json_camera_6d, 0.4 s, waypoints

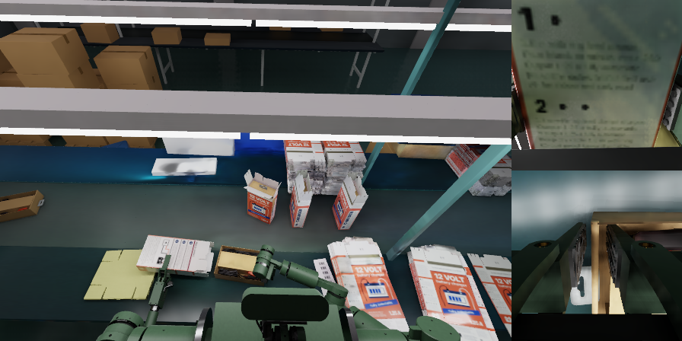R 43 561 1199, -2 69 72, -99 -12 9, 19. L -439 455 1196, 6 -74 67, -8 66 75, 69. Camera 1292, 1 -69 -72
{"right": {"position": [0.043, 0.561, 1.199], "rotation": [-0.147, 0.715, -0.683, -0.989, -0.118, 0.090], "gripper": 0.019}, "left": {"position": [-0.439, 0.455, 1.196], "rotation": [0.995, 0.096, 0.018, -0.077, 0.661, 0.746], "gripper": 0.069}}

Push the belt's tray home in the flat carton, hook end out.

{"right": {"position": [0.043, 0.560, 1.199], "rotation": [-0.145, 0.717, -0.682, -0.989, -0.119, 0.086], "gripper": 0.000}, "left": {"position": [-0.438, 0.454, 1.195], "rotation": [0.995, 0.094, 0.017, -0.075, 0.661, 0.746], "gripper": 0.057}}
